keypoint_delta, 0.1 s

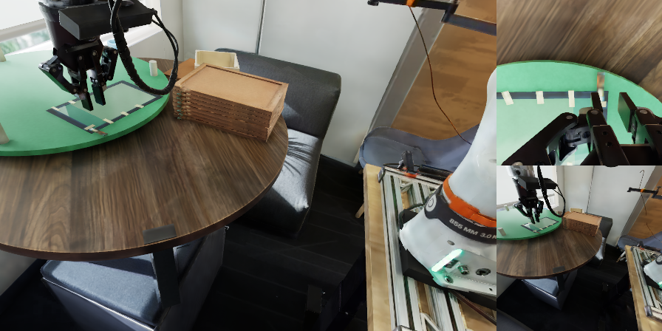R -264 286 487, 0 100 0, -49 1 -87, 24. Camera 391, 8 65 76, 99 -12 0

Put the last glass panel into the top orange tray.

R502521499500500499499500499
